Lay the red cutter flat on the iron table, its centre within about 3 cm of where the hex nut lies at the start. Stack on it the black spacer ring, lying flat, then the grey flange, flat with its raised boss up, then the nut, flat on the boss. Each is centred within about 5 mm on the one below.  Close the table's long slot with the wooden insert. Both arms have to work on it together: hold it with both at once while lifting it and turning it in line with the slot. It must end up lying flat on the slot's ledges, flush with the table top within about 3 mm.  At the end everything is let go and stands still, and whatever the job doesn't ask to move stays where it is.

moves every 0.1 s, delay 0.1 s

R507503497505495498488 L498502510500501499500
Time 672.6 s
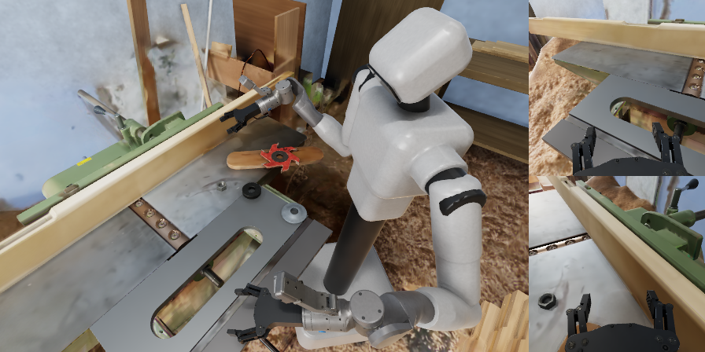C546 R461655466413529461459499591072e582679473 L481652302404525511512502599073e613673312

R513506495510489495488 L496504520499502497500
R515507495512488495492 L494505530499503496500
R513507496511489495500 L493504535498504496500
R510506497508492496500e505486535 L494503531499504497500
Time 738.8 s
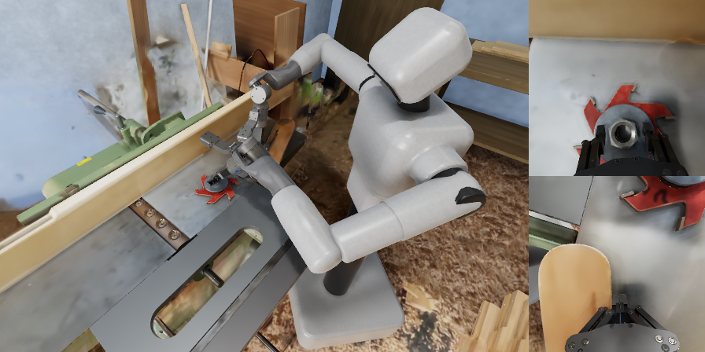C546 R489687451488594468406500534000e556607525 L455677421443574536553500585049e530632329

R499479499
R498486500
R499495500
hold
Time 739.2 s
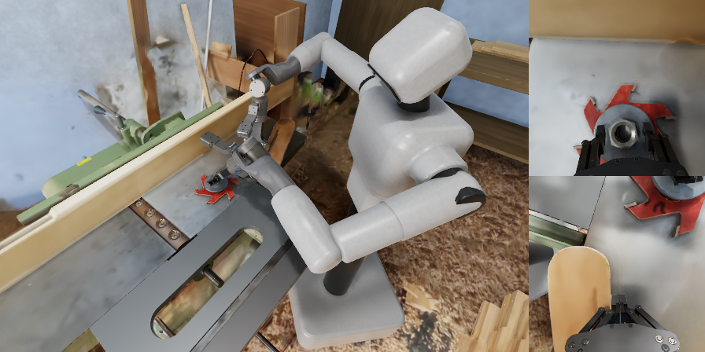C546 R489681450489594467405500532000e556606525 L455677421443574536553500585049e530632329

hold
R504498508500500500540 L500489500
R508497515499499500540 L501478501
R512496524498499501540 L504475503499503500523
R515495530498499501540 L507480503498505500523
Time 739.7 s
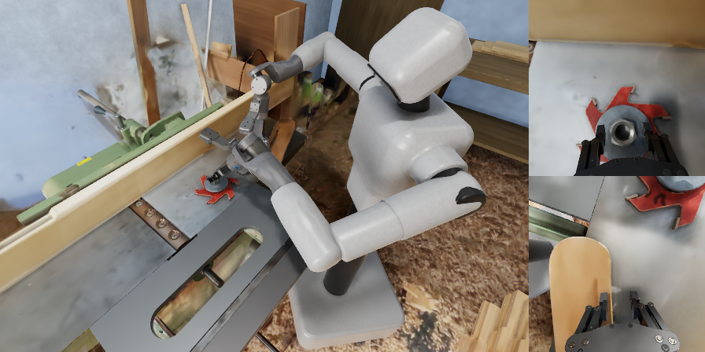C546 R492680456489593466405500530042e561606527 L456671421444575536554500584057e530629329

R511496523499499500531 L505487502498504500515
R511496522499499500517 L507492501497507499500
R514495528498499500505 L511495502495512498500
R513496527 L509496501495510499500e497476495
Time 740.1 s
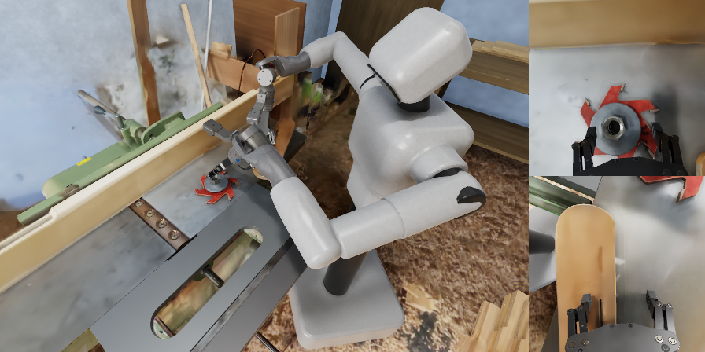C546 R498678467490593463404500528072e573607529 L460668423450577539564503576071e529624329

R512496527498500501500 L510499501495510499500e497473495
R514496530498499501500 L512499500494512499500
R511497528498500501500 L511500499495510499500
R512498528498499501500 L511501501495510499500
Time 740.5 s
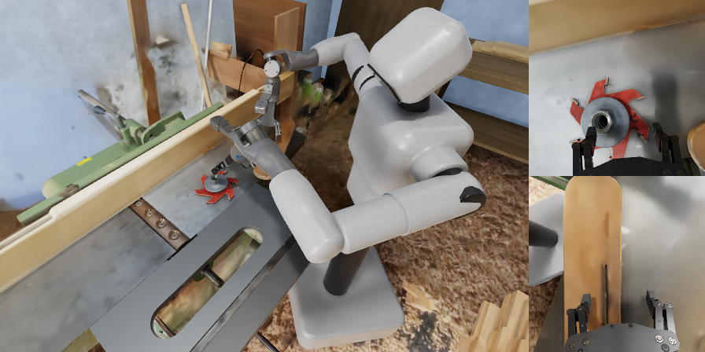C546 R502677476489591461404500527072e584608530 L464667424457581541574505567071e528617328

R514499532 L514502502494512498500e498471501
R512499529499500500500 L512501502495511498500e499467502
R513500528501498500500e515491498 L508501499494510500500
R515501532503497499500e514487498 L512504501494512499500
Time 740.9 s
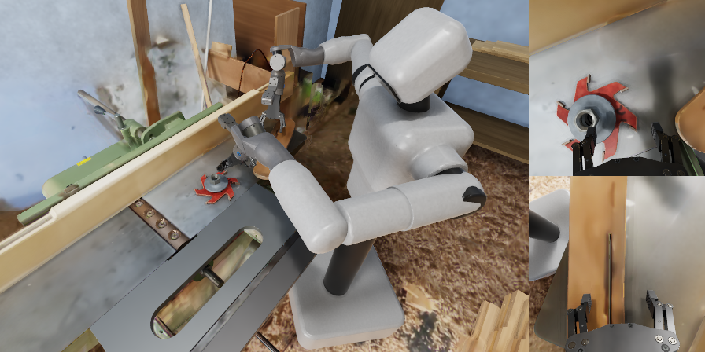C546 R507676488489591459403499524072e592608529 L470668426467584542585507553071e527608328

R515502529503498498500 L513503502495510499500e500475506
R513502529503497499500 L511503501495510499500e501472508
R515503531503496499500 L512503500494512499500
R513503528503498500500e509486497 L510504500495510499500
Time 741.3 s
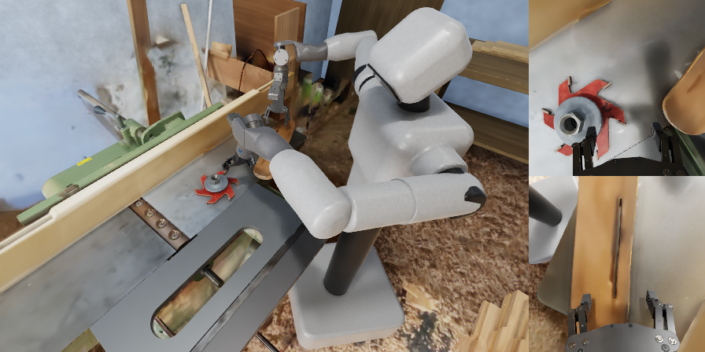C546 R513676499493592462402500518072e597605528 L476670427476588541592508537071e527600331

R513503529503498500500e507483497 L510504502495510499500
R516505533503497498500 L512505502494512498500e502478515
R514505529503498498500 L511504502495510499500e502479514
R514504528503497499500 L509504500494512500500
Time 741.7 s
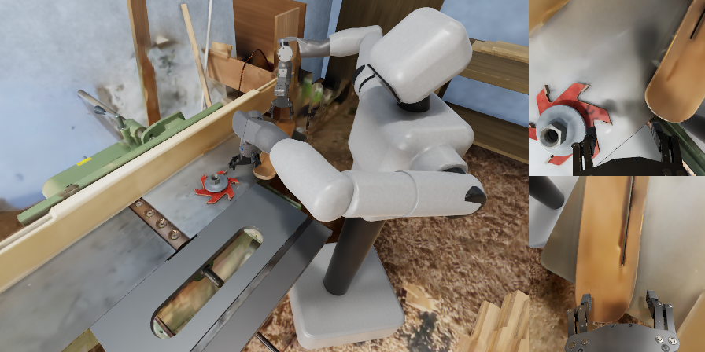C546 R519678511495594466401499514072e600600527 L482671429485591538598507521071e528594336

R515505528502497499500e502482497 L514507501493514498500
R510504520e499480497 L509504501495509499500
R509503514502499498500 L509505501495510499500
R507502512 L513507502494514498500
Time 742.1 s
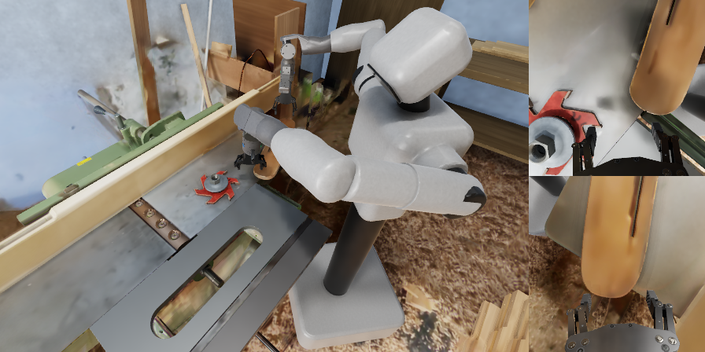C546 R523679520497595468401500510072e601596527 L487674429493594533600506503071e528589341

R505501509 L509505502496509499500e499502509
R503501504e497485498 L505505500496507500500e498505506
R502501501e495483498 L510506502496509498500
R503502503 L510506504496509498500
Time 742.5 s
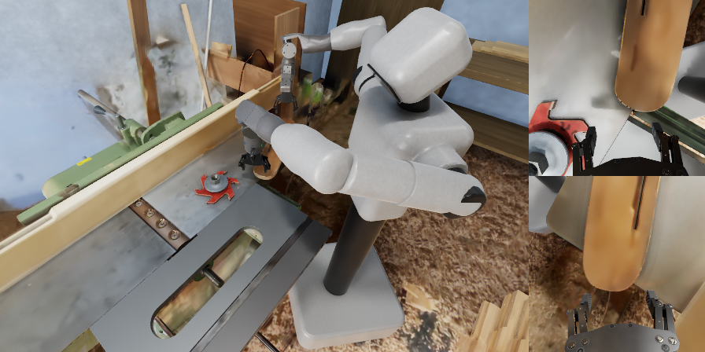C546 R524679522497595469400500509072e600593526 L492677431501596527599503485071e528589346

R501501502 L505504501497506499500
L503503500498505500500e498506502
Re496487498 L503502499498505500500e498508501
Re495485497 L507503502499504498500
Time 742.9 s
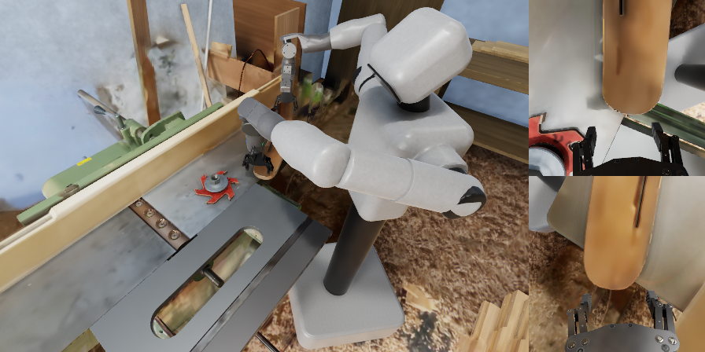C546 R524679522497595468400500509072e599591526 L494678431503597523597502477071e528589349

R502501501 L505503502498504499500
L505503501497505499500
L502502500498503500500e498507501
Le498508497
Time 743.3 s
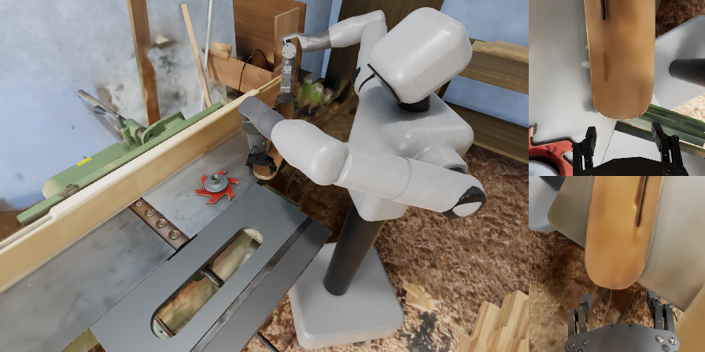C546 R525680523498595469400501510072e598588526 L496679431506598520596500471071e528590351

Re497491498 L502500501
Re498492498
hold
hold
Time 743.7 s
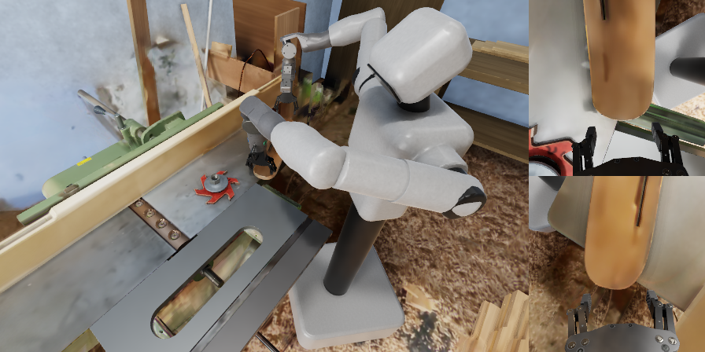C546 R525680523497595469400500510072e598587525 L497679432506598520596500470071e527592351

hold
R502507498 L501508501500501500500
R503515495501501501500 L503516502
R505512497 L503513502
R504511499 L502512501e497516498
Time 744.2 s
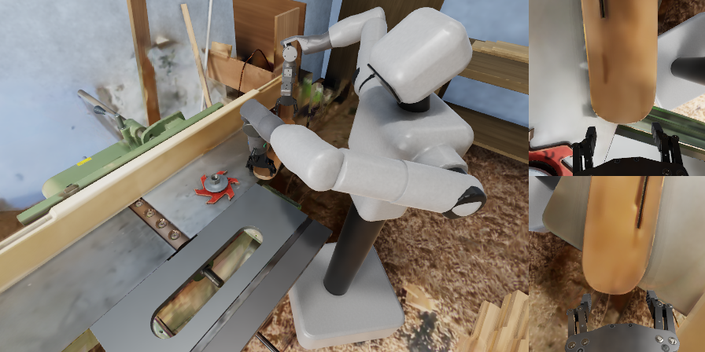C546 R525683522496595469401499510072e597586525 L497683432506598520595500470071e527594351

R502513501 L500513501e496518497
R502513499 L504512502
R500508497e493496500 L502507504
R499505495e493495500 L501504506
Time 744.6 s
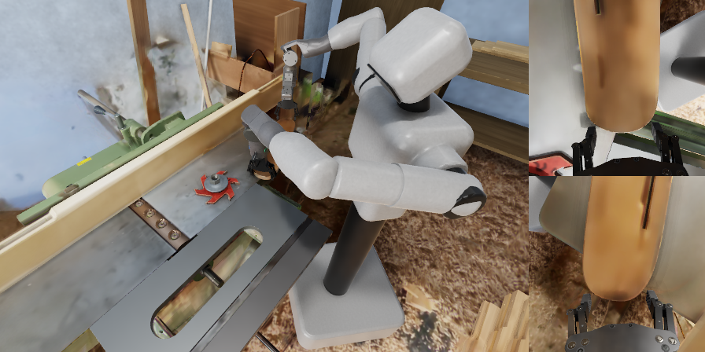C546 R525687521496595470401499511072e596586525 L497687432506598520595500470071e526600351

R500503493 L501504506
R499502493 L501502506e499511502
R498501493 L502501507e499512502
R498500493 L504500509
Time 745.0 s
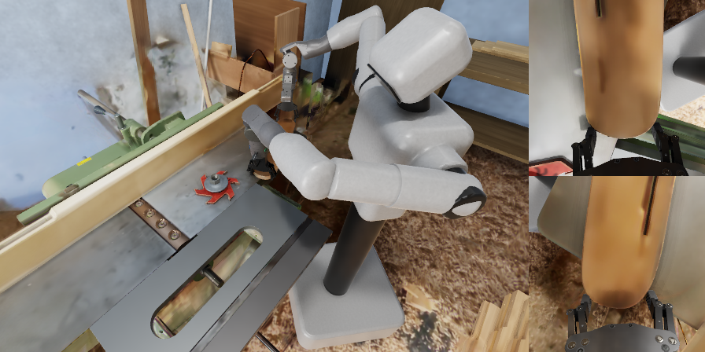C546 R525688519496595470401500511072e595585525 L497688434505598519595500470072e526602352

R499500492 L504500508
R498500492 L505499508
R498500492 L505499508
R498500492498499500485 L505499508502502499485
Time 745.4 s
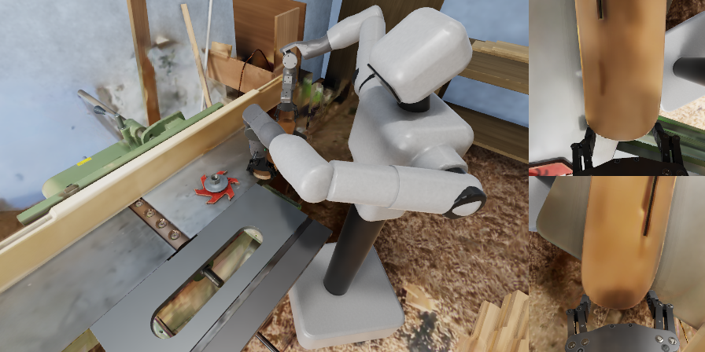C546 R525688519497596471401500512073e596585525 L497688434505598518596501471073e525604353

R498500492498499500485 L506499507502502499485
R498500492498499500486 L506499507502502499486
R498500492 L506499507
R498500492 L506499507
R498500492 L506499507
R498500492 L506499507
R498500492 L506499507
R498500492 L506499507
R498500492 L506499507
R498500492 L506499507
R498500492 L506499507
R498500492 L506499507
R498500492 L506499507
R498500492 L506499507
R497492488 L505491503
R496484483 L503483498
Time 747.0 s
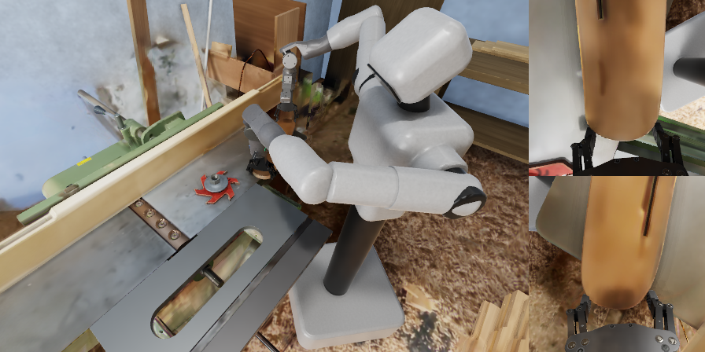C546 R525687519497596472401501512073e596585525 L497688434506598518596500471073e525603351

R491481472 L498479488
R489483464 L496481479
R492489473497498501490 L499488488
R492494471497499501490 L498493487500502500490
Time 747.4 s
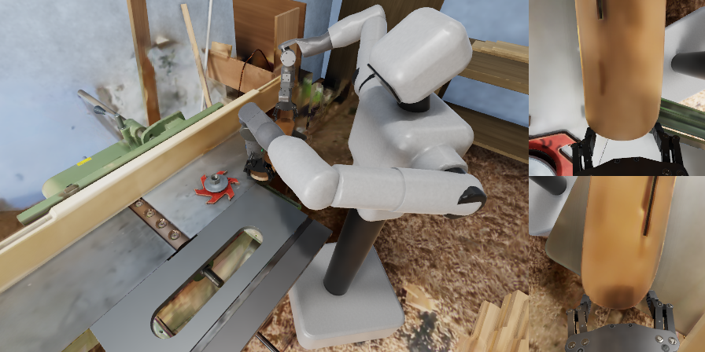C546 R523682511497596472401501512072e597585525 L495682426505598519596500470073e526600345

R490495462 L495494478
R488495459497499501490 L493494475500502500490
R488494459 L492494476498503500490
R488494457498500501490 L490494475496504501490
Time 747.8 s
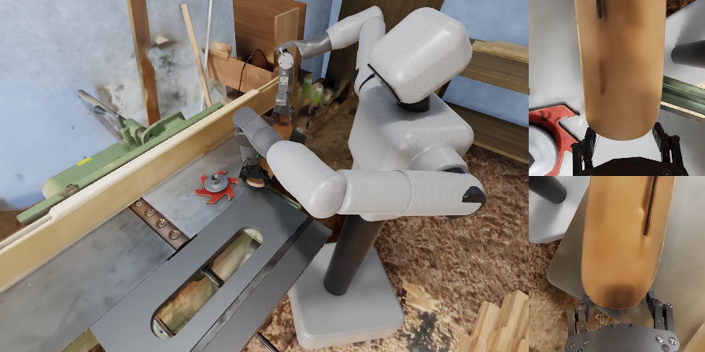C546 R520680501497596472401501513072e595586525 L491680416505598517595500470073e526597338

R489494459 L490494477497503501490
R489493459497500502490 L489494477497503501490
R488492456497501502490 L487493476496504501490
R489492459 L488494478496504501490e504485501
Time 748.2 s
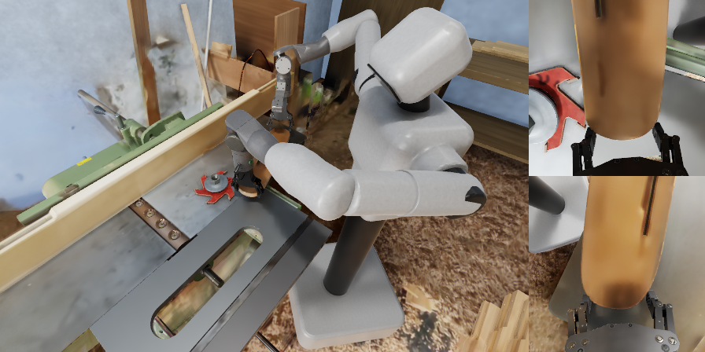C546 R516679488496596472401501516072e591589527 L484678403503599510594501466073e528593335

R489493459497501501490 L488494479495504501490e504484503
R489493457497502501490 L486493477494505501490
R490493460 L487494481495505501490
R489493461498501502490 L487496482496505501490
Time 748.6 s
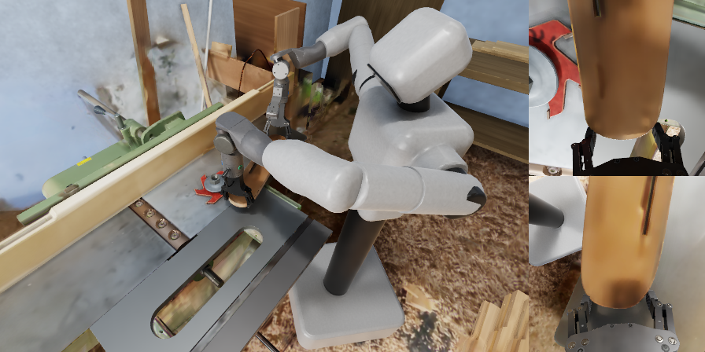C546 R512677474495596472402501521071e584595529 L477676391500600501593500462072e529588335

R489493458498502502490 L485496480495505502490
R490493460498501501490 L486496481495505502490e503489506
R489494460498501501490 L486497482496505501490e502490508
R489495458498502501490 L483498481495506502490
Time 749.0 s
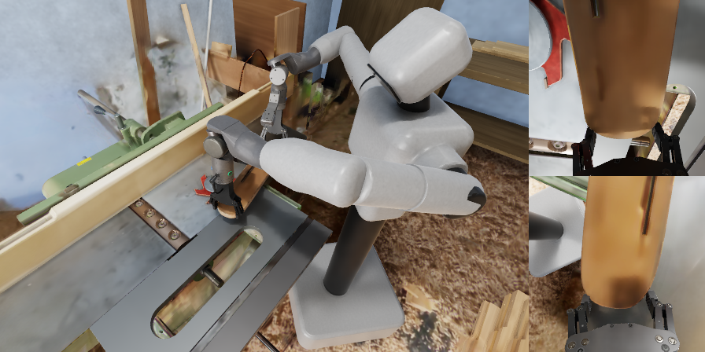C546 R508676461493596472404501527071e574604529 L469674380496600492590501457072e530586335

R490495461498502502490 L485499483495505502490
R490496461498501502490 L485500484495505502490
R489497460498502502490 L484501482495506502490
R489497461498502501490 L485503483496506501490
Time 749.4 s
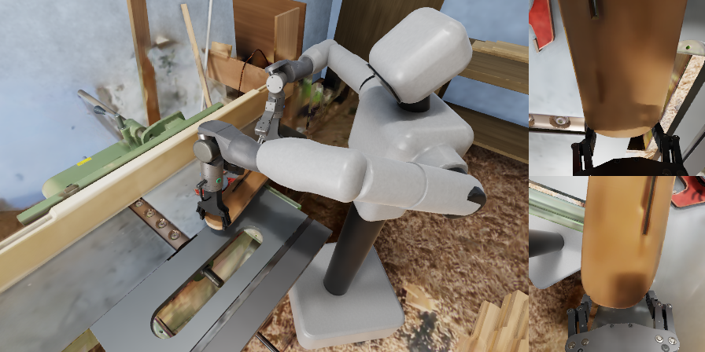C546 R504676445491595472406501533071e559611526 L459673367489598482587500451072e530585336

R488495464501502501490 L486505486497505501490
R485495461503503502490e452454475 L483505483496505503490
R484496463505503502490e453459471 L483504485497505503490
R483498464506503502490e454468466 L484505484498505503490
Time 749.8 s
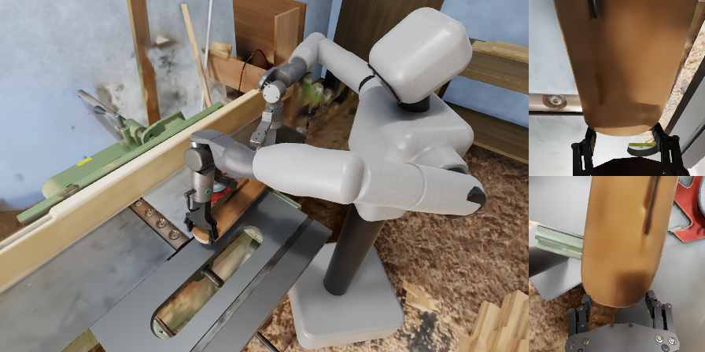C546 R502677434492596473407503536070e547604520 L452674358484596476584500446072e530586336

R482499463505503503490 L485507483498505503490
R484500465503503503490 L488508484498505502490
R484500464503503503490 L488509484498504502490
R483500461503503504490e471470455 L487509481499504503490e499513487
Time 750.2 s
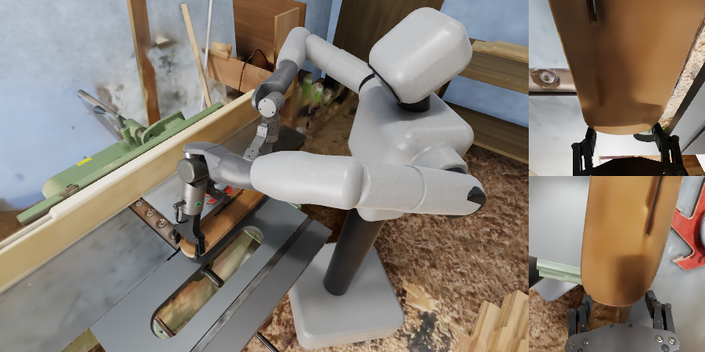C546 R498678419491598482409499542069e529594504 L443675347476593472581503441071e529589333

R483500463502503504490e477465453 L488509482500504503490e499513484
R482499467504503504490 L489510485502504502490
R482501464504503503490 L488509483502504501490
R482501464503503504490 L489509482503504500490
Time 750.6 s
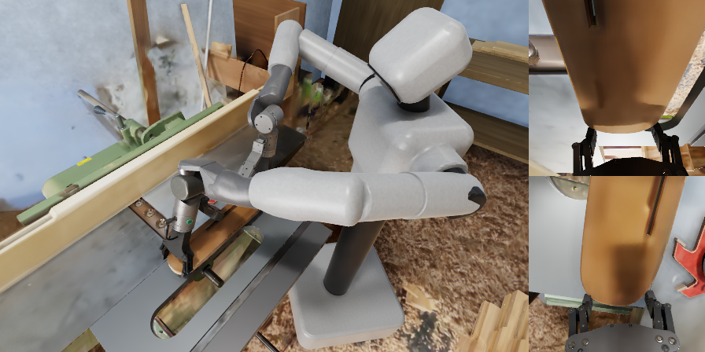C546 R495680407490599488411496544068e521585488 L437676337470591471578506438071e529592328

R482503464502503504490e491481449 L490512481503503500490
R482504464502502503490e494482448 L490513480502503500490e499519489
R483503468502502503490 L492513482502503500490e499519490
R485502473501502503490 L495512488504501499490
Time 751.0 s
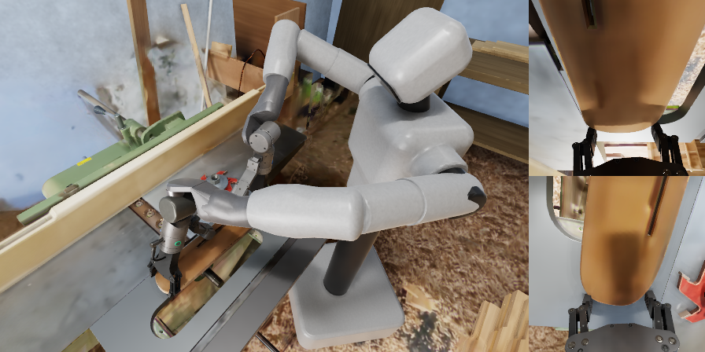C546 R491683393489599494412493547068e516580467 L431680324467591474576509436070e529598325

R487502477500502503490 L496509491503501499490
R488501481499501503490e501496478 L496507495
R489500483e502495481 L498507497
R489497487499501503490 L498506501
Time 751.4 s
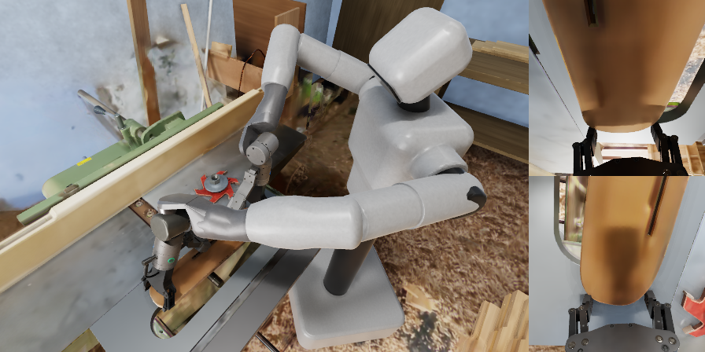C546 R489684388488599496412492547068e516580458 L429681319467591475576510436070e529601323

R491497488 L499505502
R491497489 L500505502
R491497488 L500505502
R491498488 L500505502
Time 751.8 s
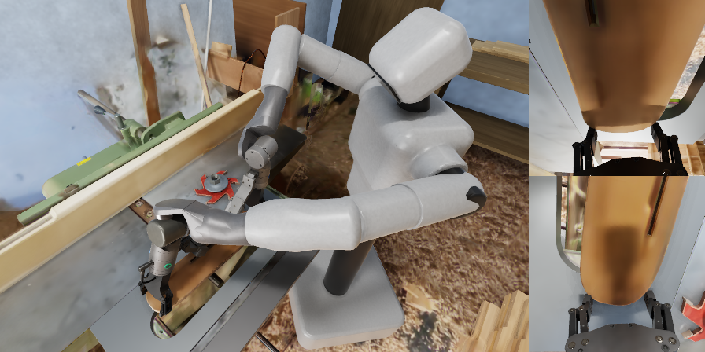C546 R488685385487599496412491547068e516579454 L428681316467591475576511436069e529603324

R491497488 L500505502e500506498
R492497489 L500505503e500505497
R493497492 L502506506
R494496493 L502504507
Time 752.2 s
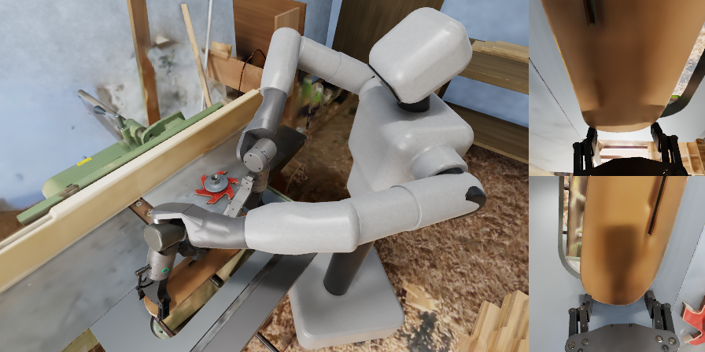C546 R487685383487599496412490547068e516580452 L427682314467591475576510436069e529605324

R494496494 L502504508
R494496494 L502504508
R494496494 L502503508
R494496494 L501503509
R493496494 L501503509
R493496494 L501503509
R494496494 L501504509
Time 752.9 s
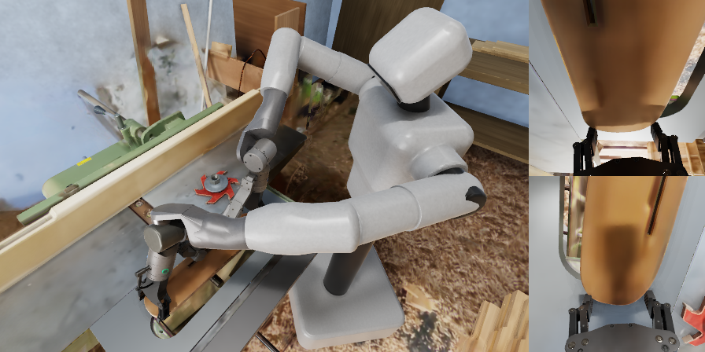C546 R487685383487599496412490547067e516580452 L428682314467591475576510436069e529605324

R494496494 L502504509
R494497494 L502504509
R494497494 L501503509
R494496494 L501503509
R494496494 L501503509
R495497488 L507508499
